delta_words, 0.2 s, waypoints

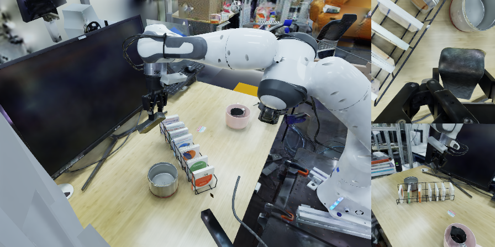R -121 583 764, -3 93 -37, -50 -33 -80, 52. Camera 798, 0 63 78, 100 0 0

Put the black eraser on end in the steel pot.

R right 7 up 8 near 47 tipnear 4 cw 9 tipright 9 close 40
